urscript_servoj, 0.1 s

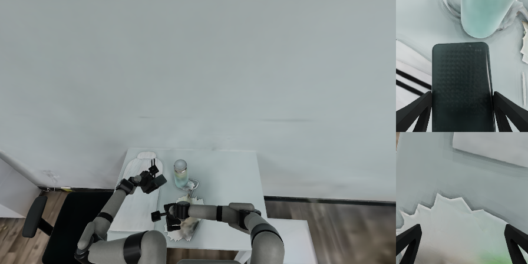R joints -36 1 -79 -92 -6 58 -44, 314 172 44, -7 33 -94, 98 19 -1, 89. L joints -17 64 -21 -100 23 27 -49, 513 255 106, 29 -50 -82, -86 -51 0, 64. Camera -60 14 1180, 66 -2 -75, -6 -100 -3
servoj([-0.6263, 0.0144, -1.3870, -1.6012, -0.0966, 1.0043, -0.7694]) # right
rq_move(3) # right
servoj([-0.2973, 1.1181, -0.3619, -1.7517, 0.3963, 0.4681, -0.8573]) # left
rq_move(75) # left

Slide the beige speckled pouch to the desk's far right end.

servoj([-0.5856, 0.0129, -1.3969, -1.5444, -0.1178, 0.9573, -0.7510]) # right
rq_move(190) # left
